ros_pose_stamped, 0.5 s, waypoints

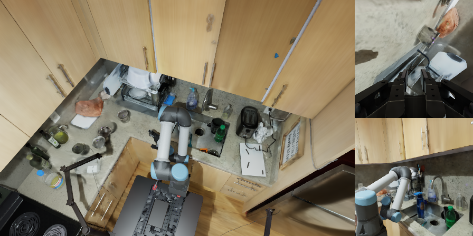R 338 357 283, 56 77 -29, -34 54 77, 23. Camera -444 -110 1876, 52 15 -84, 28 -96 0
pose: {position: {x: 0.3378, y: 0.3573, z: 0.2826}, orientation: {x: -0.001, y: 0.804, z: 0.481, w: 0.350}}
gripper: {position: 0.0230}

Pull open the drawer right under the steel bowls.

pose: {position: {x: 0.1738, y: 0.5144, z: 0.1601}, orientation: {x: -0.010, y: 0.829, z: 0.553, w: 0.081}}
gripper: {position: 0.0231}
